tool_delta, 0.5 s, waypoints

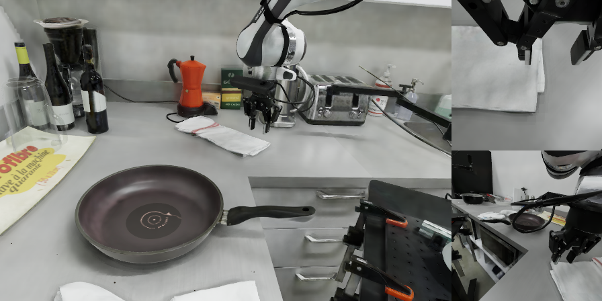R 135 370 894, 0 100 -2, 76 -2 -65, 48. Camera 466, 3 46 89, 100 -7 0

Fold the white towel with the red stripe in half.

R516488532501501511501
